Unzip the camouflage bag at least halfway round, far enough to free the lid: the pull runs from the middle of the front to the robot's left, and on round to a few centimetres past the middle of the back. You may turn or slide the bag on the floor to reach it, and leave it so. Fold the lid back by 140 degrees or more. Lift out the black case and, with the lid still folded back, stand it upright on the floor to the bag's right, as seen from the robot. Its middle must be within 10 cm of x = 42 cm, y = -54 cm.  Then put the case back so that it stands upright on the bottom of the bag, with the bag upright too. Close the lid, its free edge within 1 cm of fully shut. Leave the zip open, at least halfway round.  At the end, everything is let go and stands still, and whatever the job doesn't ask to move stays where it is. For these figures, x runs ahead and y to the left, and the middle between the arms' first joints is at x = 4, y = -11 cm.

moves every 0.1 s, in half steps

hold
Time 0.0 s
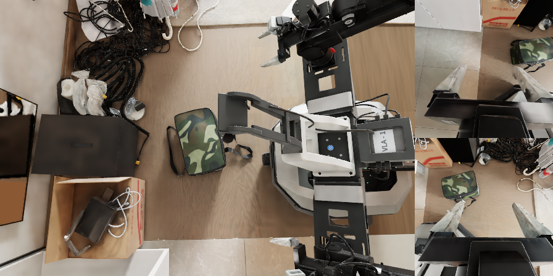C580 R547679359428569493497507600101 L549679194429571498495498600101

R498500500504496498500
R494498500506492496500
R488496500508490496500
R484496498510486494500
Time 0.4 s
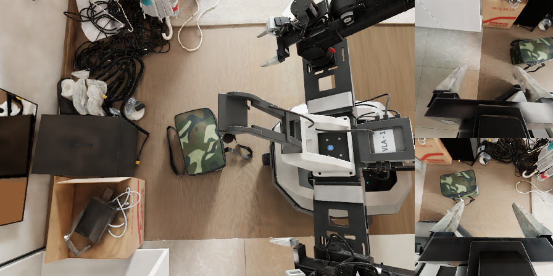C580 R546679359429570493494503600101 L549679194429571498495498600101

R480498498514482492500
R476498497516478492500
R472498495518474490500
R468502495520472490500
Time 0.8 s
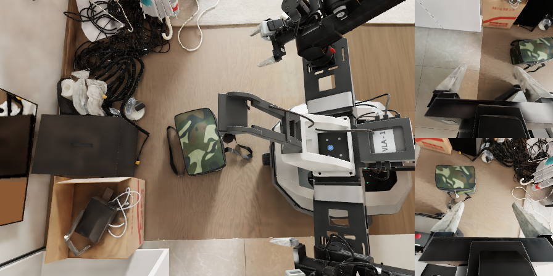C580 R542678359433573492479492597101 L549679194429571498495498600101

R462506495522470488500
R460512493522466486500
R456516491524464485500
R452522481522458486500
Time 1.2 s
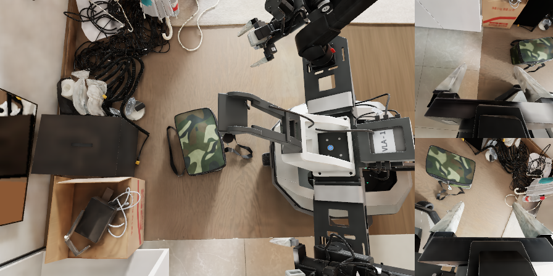C580 R533678358439579490454475585101 L549679194429571498495498600101

R450528481524456483500
R448536479526452483500
R445544475526450483500
R445554471526450483500
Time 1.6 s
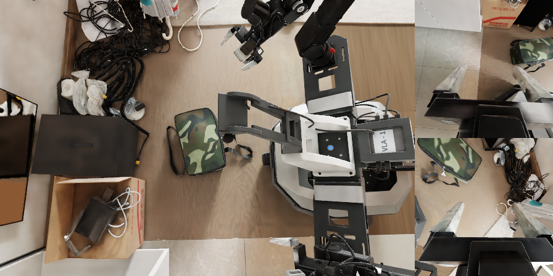C580 R524682355447584488431466564101 L549679194429571498495498600101

R449562465524446483500
R453572457524442483500
R455580455524442483500
R461588449522440484500
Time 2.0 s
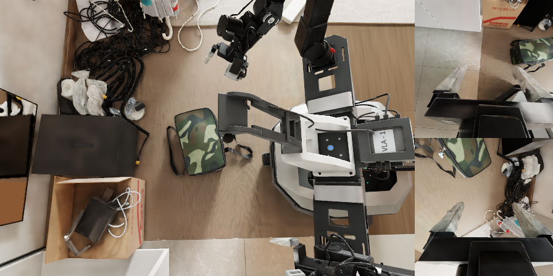C580 R512693348458590485410462521101 L549679194429571498495498600101

R469594445522438486500
R477600440522438486500
R485606436520438486500
R493610432518436486500
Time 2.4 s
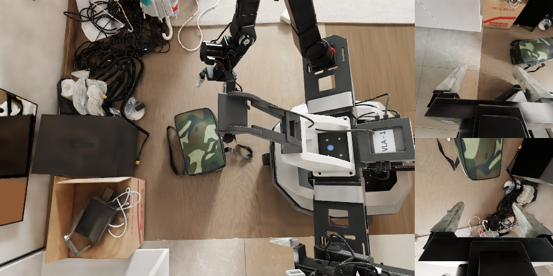C580 R505708338469594484409466476101 L549679194429571498495498600101

R505612430518436488500
R514614428516436488500
R524614427514438488500
R531612429514438490500
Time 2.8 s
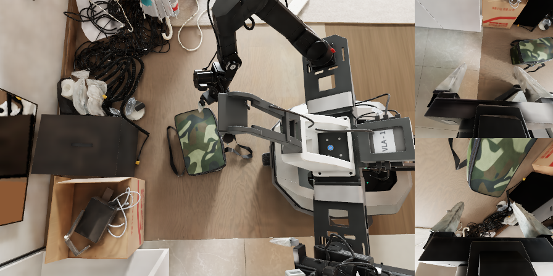C580 R505726326479596484427473437101 L549679194429571498495498600101

R541610431512440490500
R549606433512442490500
R555602437510444490500
R557596439508446490500
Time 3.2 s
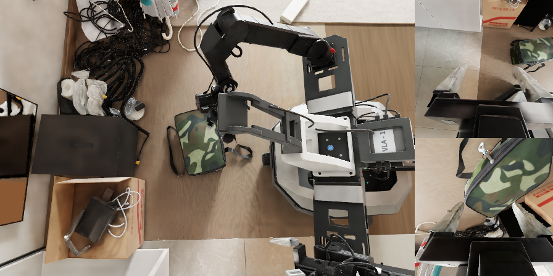C580 R511743315488598484456481412101 L549679194429571498495498600101

R559588445508450492500
R561580451506454494500
R563574455504458494500
R559566463504462494500
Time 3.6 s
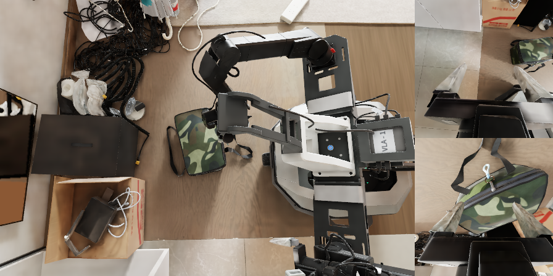C580 R519756307494599485484484403101 L549679194429571498495498600101

R553556469504466494500
R547546473504472496500
R538538477502478496500
R532528483502484496500
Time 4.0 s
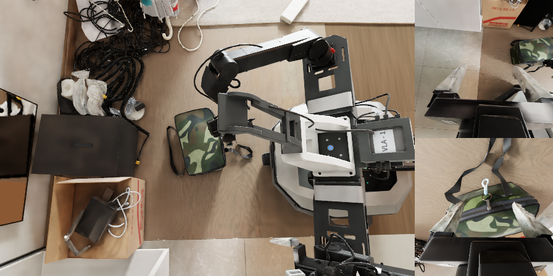C580 R526764302498599487500487401101 L549679194429571498495498600101

R520518492502490498500
R512508494
R506504496
hold
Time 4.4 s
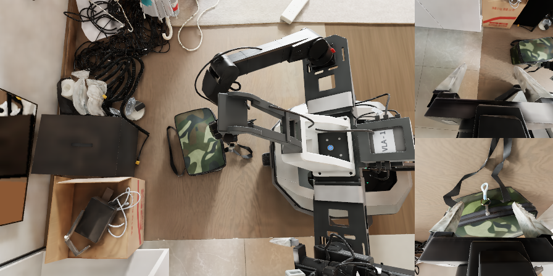C580 R528765301500599487503487401101 L549679194429571498495498600101

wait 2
L498498500
L490494502
L480490504500502498500
L468482505500502496500
L456480507502502494500
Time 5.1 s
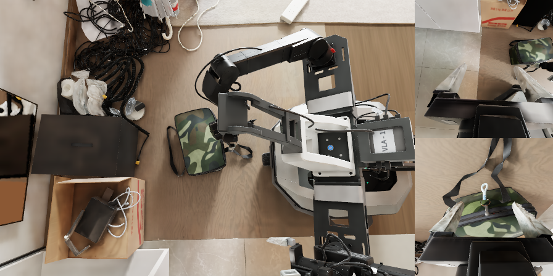C580 R528765301500599487503487401101 L545677195431572499496497600101

L444480505502502494500
L434484505502502494500
L424488508504504494500
L416494502502502492500
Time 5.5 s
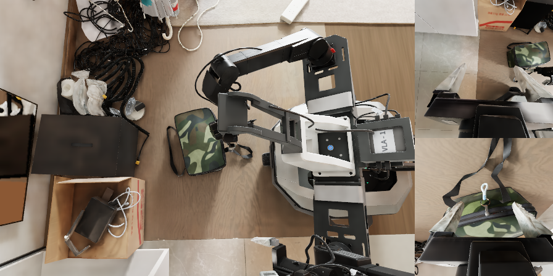C580 R528765301500599487503487401101 L532674196433574502497495600101

L408504502504502492500
L402516500504504492500
L400530490504502490500
L400542484504502490500
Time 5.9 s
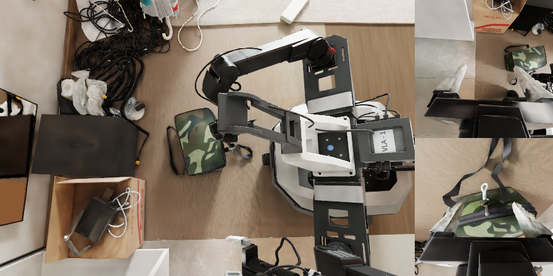C580 R528765301500599487503487401101 L514677197437577507500491600101

L402554478502500490500
L407564476504500490500
L415572476506502492500
L423578470504502492500
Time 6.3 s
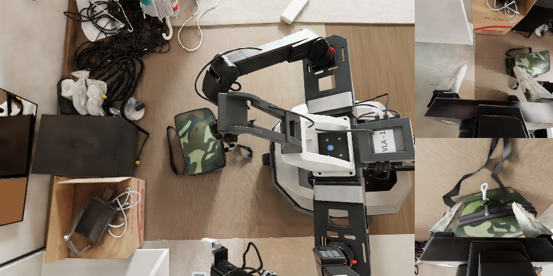C580 R528765301500599487503487401101 L496689193441580510501488599101

L435582465504500492500
L445580465504500494500
L457576467504500494500
L467568471
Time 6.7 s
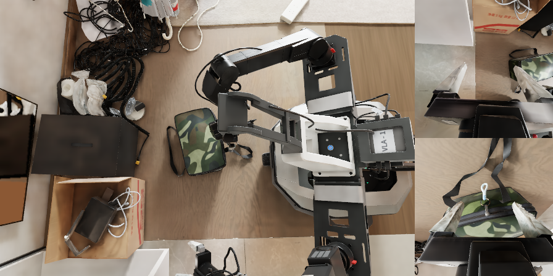C580 R528765301500599487503487401101 L486703187445582513501485599101

L473556475
L482544480502500498500
L490526486
L494512492
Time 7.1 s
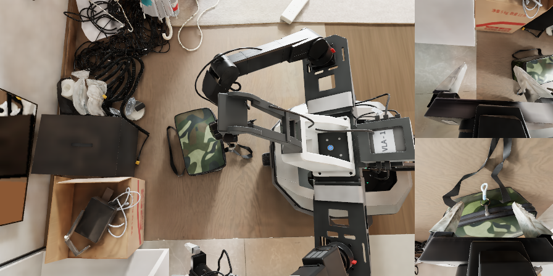C580 R528765301500599487503487401101 L484710184446583514501484599101

L496502496
hold
hold
hold
R488522496500500500460 L492524514496514498460
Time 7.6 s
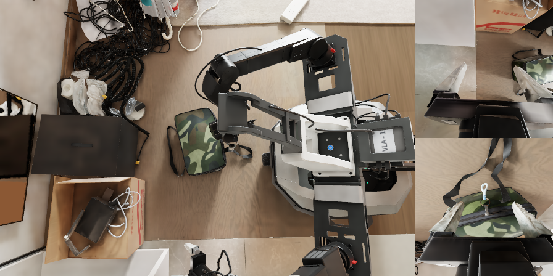C580 R528766301499599487503487401095 L483710184446583514502485599095

R474546493500500500460 L487548530494526496460
R476556497500502500460 L487564544496532494460
R490554506502502498469 L489566552496534494460
R502536512502500496481 L493542534498520496460
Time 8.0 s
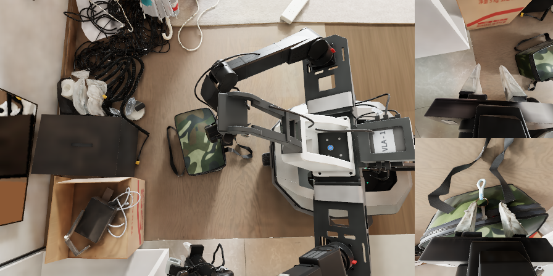C580 R523773298498599486504486401042 L480721191451585521522489597033

R502534510502500496493 L495540536498520498460
R496536508 L495546542496528498475
R496530506 L497540538500520496492
R502518510502500498461 L501544540500520496500
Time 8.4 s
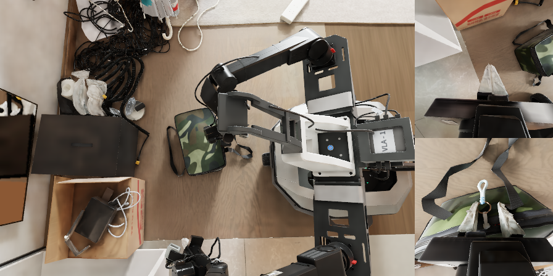C580 R523778298498599486504486401032 L479728197456586526536490593000

R506508508502500498461 L499548546496528500500
R502504506502502498475 L499538540498520500500
R500502504500502498489 L505542542498520498500
R500502502498502498489 L503544548496526500500
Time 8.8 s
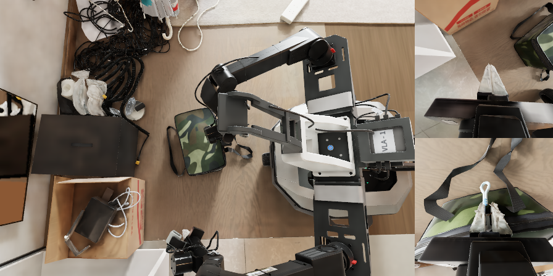C580 R523778299499599487505487401011 L479736204460586531551493586000

R500502502498502500489 L503536544500520498500
L509540546500522498500
L509544552498528500500
L509538546498522500500
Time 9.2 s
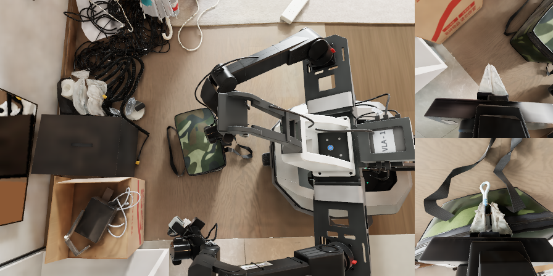C580 R523778299499599487505487401011 L480743213465587536564495576000

L515540548500520498500
L515542552498526500500
L513536548500522500500
L519540550500522500500
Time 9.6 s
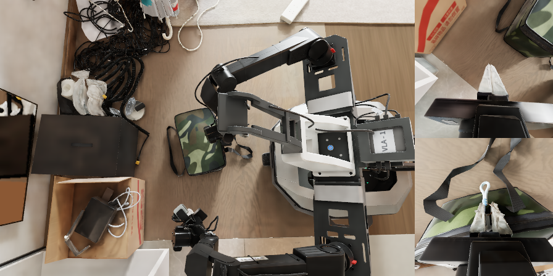C580 R523778299499599487505487401011 L482750220470587539574495567000

L519542554498526502500
L517534548500522500500
L521534550500522500500
L523538556500526502500
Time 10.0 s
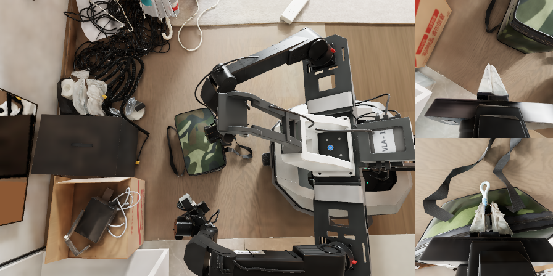C580 R523778299499599486504486401011 L485757230475587543585498552000

L521532550500522502500
L529534551500522500500
L529534553500526504500
L525530549502522502500
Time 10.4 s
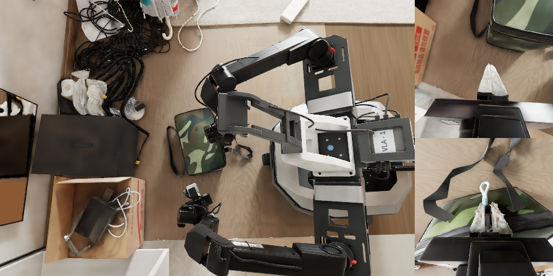C580 R523778299499599486504486401011 L490764239481587546593500538000

L515536546500510498500
L495540542
L491542546
L497540540
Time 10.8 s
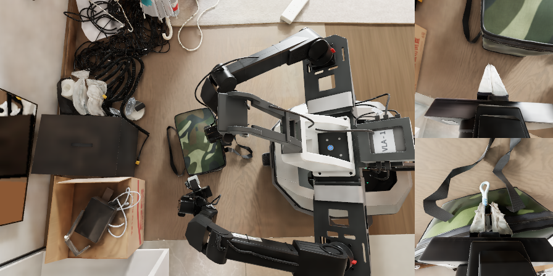C580 R523778299499599486504486401011 L489771246482587546594500535000

L497532532
L498518520
L498514518
L498514516
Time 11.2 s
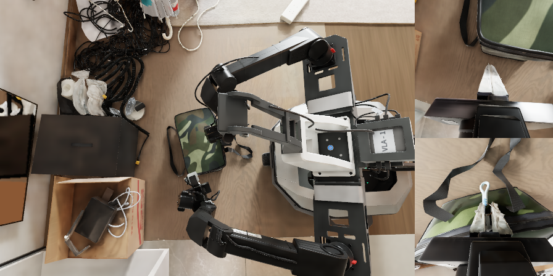C580 R523778299499599486504486401011 L488775249482587546594500535000

L500514518
L502514518
L500512516
L500512516
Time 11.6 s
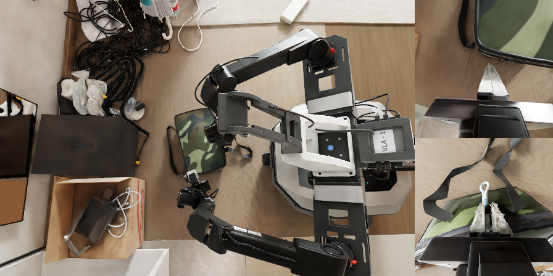C580 R523778299499599486504486401011 L487777252482587546594501535000

L500512514
L502508512
L502504508
L502500506
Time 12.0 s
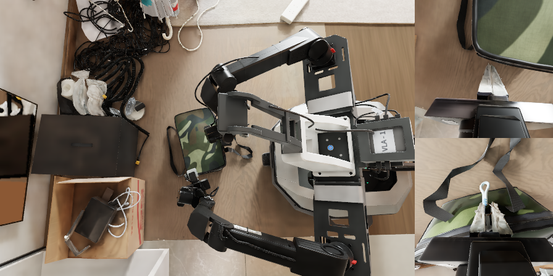C580 R523778299499599486504486401011 L487779253482587546594500535000

L502500504
L504500504
L504500504
L502500504
hold
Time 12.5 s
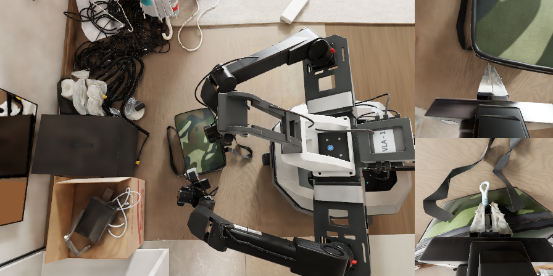C580 R523778299499599486504486401011 L487779254483587547594500535000

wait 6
R500498502 L502500504
R500494502 L504500508
R500490502 L504500510
R498488502 L504500510
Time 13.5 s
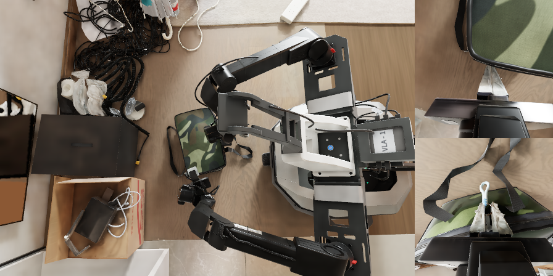C580 R523778299499599486504486401011 L488779255483587546594500535000

R498488502 L504500508
R500486502 L504500508
R502486506 L504500512
R502486510 L504500516
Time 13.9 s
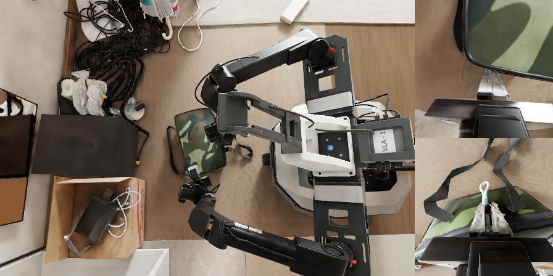C580 R523778299498599486504486401012 L489779256483587546594500535000

R504486520502502500490 L507500532
R507486530 L507500546
R511486542500504498490 L511500564
R513488550500506498490 L516498578
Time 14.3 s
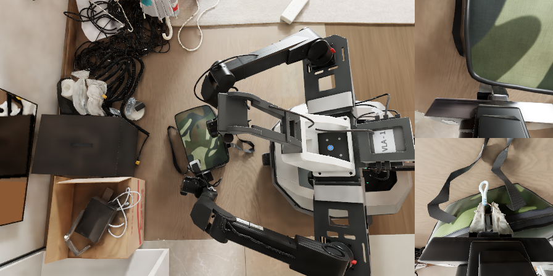C580 R525778306498599486501486401013 L492781262484589542593499536000

R509488536 L507490568506502504500
R511488538502504498490 L508484576510504506500
R515488546500504500490 L510482582510502506500
R521488560500504498490 L516480596510502506500
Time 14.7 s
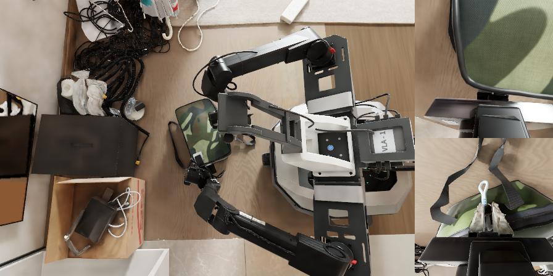C580 R527778313496599486497486401014 L494782269484590541593499537000

R527490563502504496490 L520478602510504506500
R525490557500506496490 L516478596510504506500
R527490553 L512476590510504506500
R525490543500502496490 L508476580510502506500
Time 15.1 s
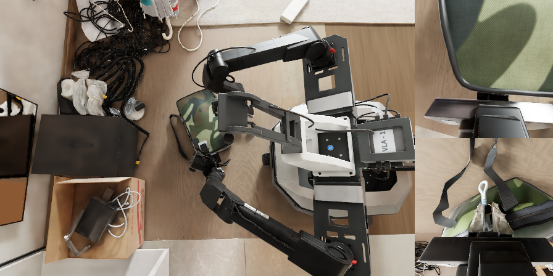C580 R530778326496599487492487401014 L501783283485590542593499535000

R525490535 L503476570510502506500
R520492522500500496490 L497476556510502506500
R516494516500498498491 L493474552510502506500
R514498506502496496491 L495474524510500506500
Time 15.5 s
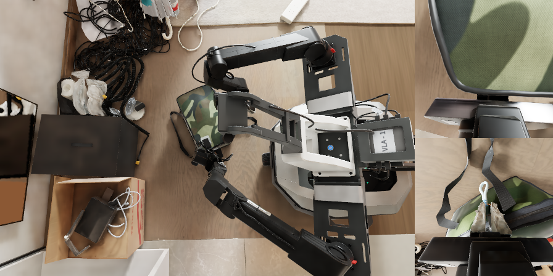C580 R531777330495599486489486402010 L503783287486590541594499535000

R514502500502494496491 L498474504510500508500
R514504498502494496491 L498476492510500506500
R510504498502494496491 L498480484
R510502498502494496491 L498484480
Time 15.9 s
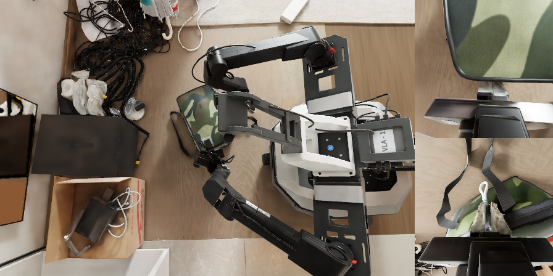C580 R531777331495599486489486402010 L503779288483587546594500535000

R514504498502494496491 L500486482
R514504498502494496491 L500490482
R514504498502494496491 L500492480
R516506500502494496491 L498492480
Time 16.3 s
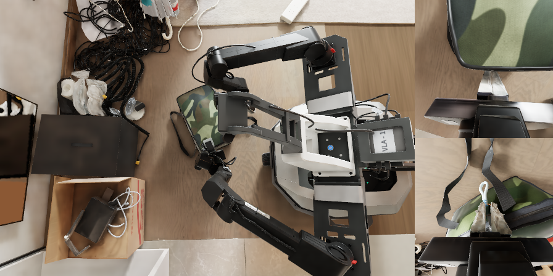C580 R531777331495599486489486402010 L505777285483587547594499535000

R514506498502494496491 L498492480
R514506498502494496491 L496492486
R514506498502494496491 L496496490
R516506498502494496491 L494496494
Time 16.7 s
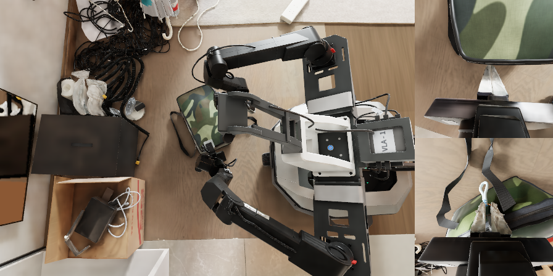C580 R531777331495599486489486402010 L505777284483587547594499535000

R516506500502494496491 L494498496
R516506500502494496491 L494498496
R514506498502494496491 L494498496
R514506498502494496491 L494498496
R516506498502494496491 L496498496
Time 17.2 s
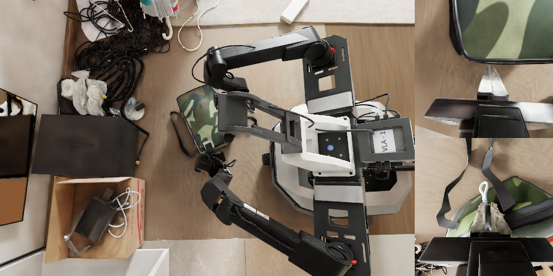C580 R531777331495599486489486402010 L505776283483587547594500535000

R514506498502494496491
R514506498502494496491
R516506498502494496491
R516506500502494496491
R516506500502494496491
R516506498502494496491
R516506500502496496491 L495488474500500500540
R516506500502496496491 L491476446500500500540
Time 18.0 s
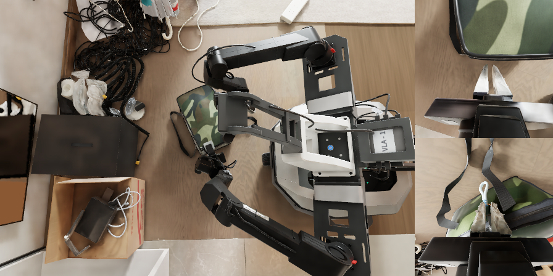C580 R531777331495599486489486402010 L505775281483586548594499534019

R516506500502496496491 L487470432498500500540
R518506500502496494491 L489466430498498500530
R518506500504496494491 L497464432498500498517
R516506500504496496491 L501466436498500498507
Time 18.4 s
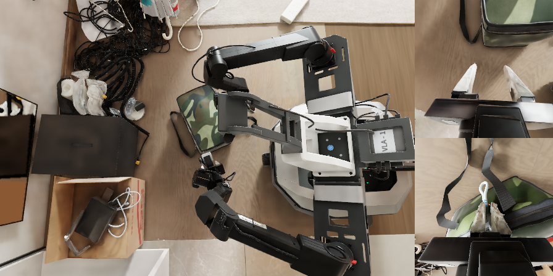C580 R531777331495599486489486402010 L503769268483587547594500534059

R514506496502496496491 L501464436
R512506494502496496491 L507460436
R510506492504496496491 L509462440
R510506484504498496491 L511460442
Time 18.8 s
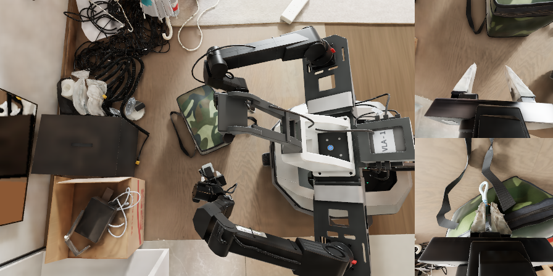C580 R531778331495599487488486402010 L504761256483587547594500534059

R509506474502500496491 L515458442
R509506470 L515458442
R513506460500498498491 L519456442
R517506454500500500491 L523454444
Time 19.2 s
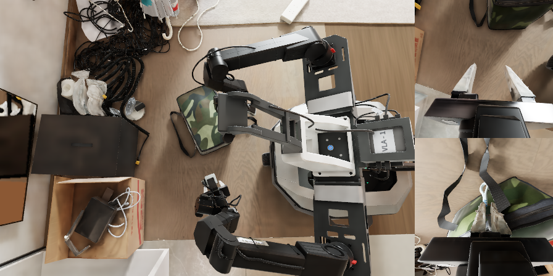C580 R532778328497599489483488402009 L507753246483587547594500534059

R517506452 L523456448
R519506446498502500491 L525454451
R521506444498510500492 L531452451
R521506446496510500492 L531454453
